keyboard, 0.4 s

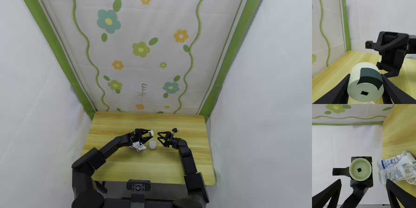R 30 1036 529, -92 0 40, 0 100 -1, 69. L -32 1029 541, 96 0 29, 29 1 -96, 44. Camera 1219, 1 78 62, 100 -1 0

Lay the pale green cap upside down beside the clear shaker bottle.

R> a24 r5 w6 L> x44
